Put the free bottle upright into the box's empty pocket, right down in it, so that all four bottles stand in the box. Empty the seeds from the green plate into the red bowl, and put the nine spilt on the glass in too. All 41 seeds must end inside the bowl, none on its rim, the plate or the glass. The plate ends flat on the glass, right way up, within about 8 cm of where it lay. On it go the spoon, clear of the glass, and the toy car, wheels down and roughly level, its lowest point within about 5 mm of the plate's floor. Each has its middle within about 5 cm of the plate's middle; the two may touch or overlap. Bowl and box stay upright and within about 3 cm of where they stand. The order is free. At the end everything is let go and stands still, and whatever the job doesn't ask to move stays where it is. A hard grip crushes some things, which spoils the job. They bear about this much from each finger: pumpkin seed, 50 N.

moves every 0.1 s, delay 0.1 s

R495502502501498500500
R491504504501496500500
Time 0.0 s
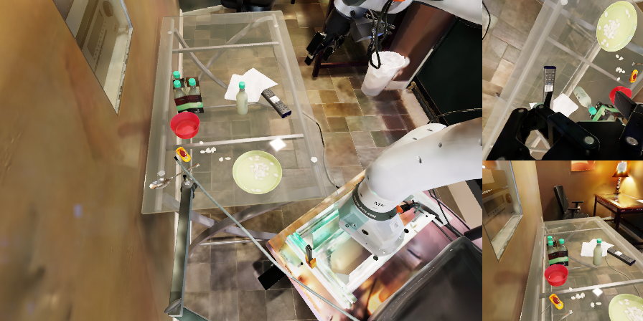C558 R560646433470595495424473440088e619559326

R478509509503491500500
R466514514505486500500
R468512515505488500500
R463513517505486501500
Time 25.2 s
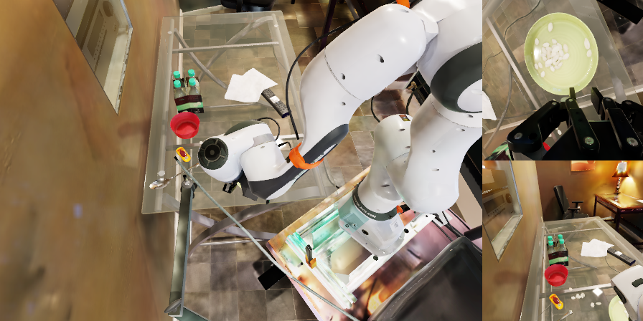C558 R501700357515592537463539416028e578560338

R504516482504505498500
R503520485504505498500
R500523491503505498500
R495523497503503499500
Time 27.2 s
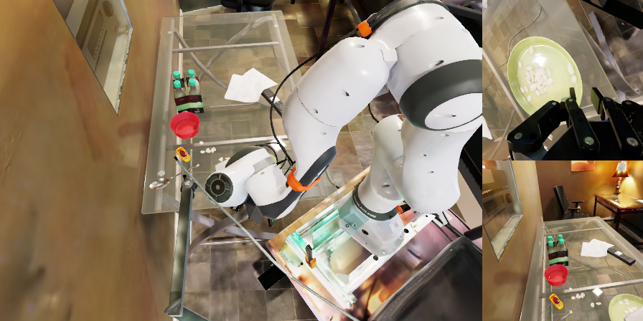C558 R506715353520590540459544420028e567565335

R496502500
hold
hold
R502498498
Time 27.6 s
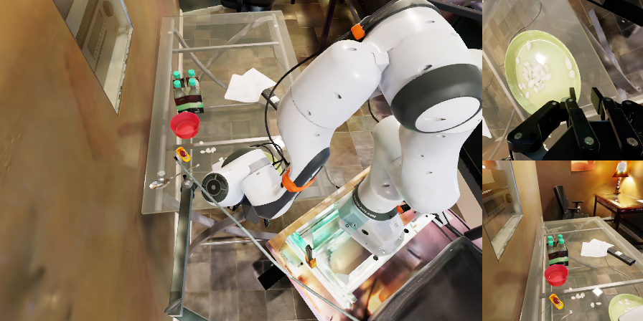C558 R504716353520590540459545421028e565566334

R501498498
R501498499
R502498500
R502498500
R502498500
R502498500
R502498500
R503501502
R503504504
R504509506
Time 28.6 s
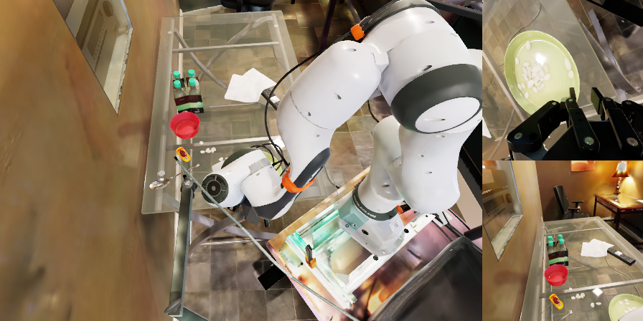C558 R504716353520589540459545421028e565566334

R506513507
R506517507
R505519506
R504520506
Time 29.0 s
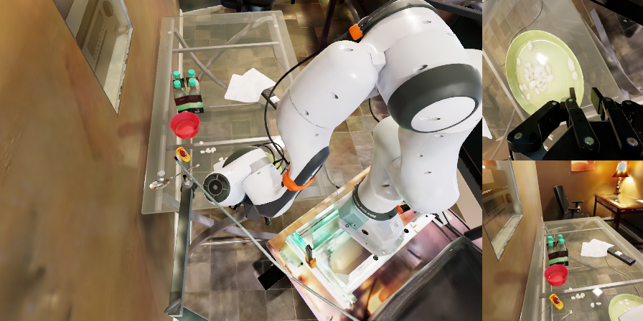C558 R505718355520589540459545421028e564566335

R503519506
R502515504
R501511503
R501508502
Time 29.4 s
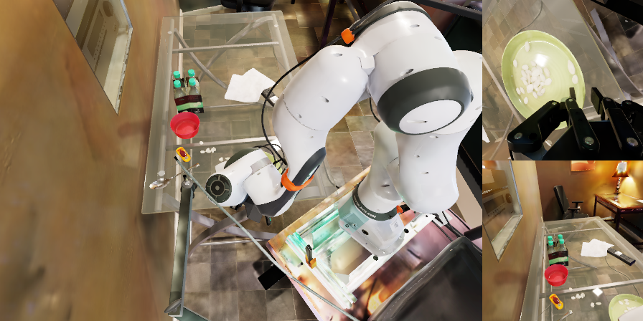C558 R506721356520589540459545421028e562567335

R500506502
R500505502499500501471
R501504501499500500471
R501502500500500500473
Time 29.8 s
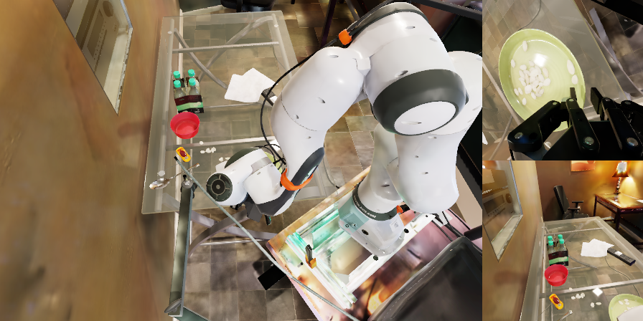C558 R506723357520590540458544421022e561568335

R501500499500500500483
R500499498500499500493
R500499498
hold
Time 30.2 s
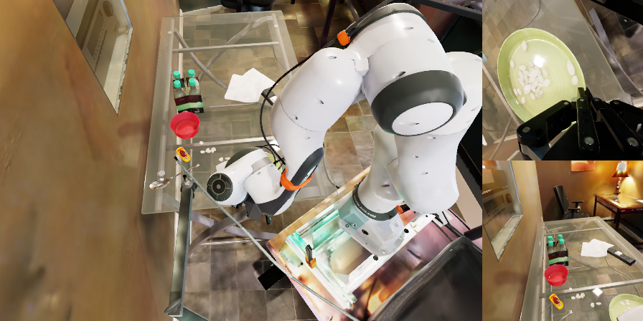C558 R506723357520590540458544420003e560568335

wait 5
R500497500
R500494500
R501488500
R501481500
R501472500
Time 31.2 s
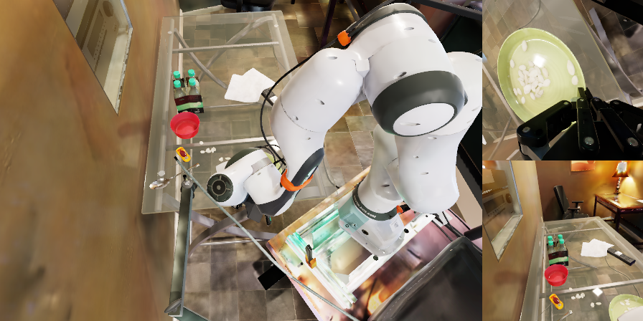C558 R506723356519590540459544420003e561568335

R502464501
R504469501
R506477499
R508486498499501497497
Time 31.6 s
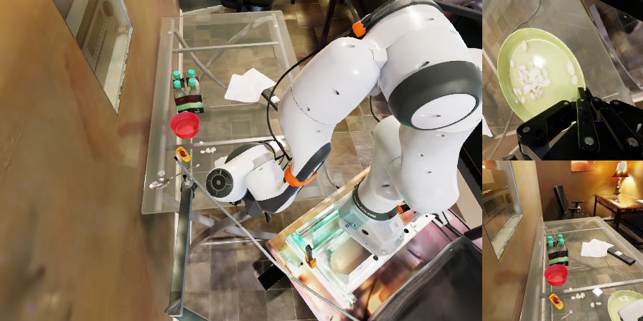C558 R504716357517590540458544420003e565565336

R508491497499501497497
R507493498499501497497
R506494498499501497497
R505494498
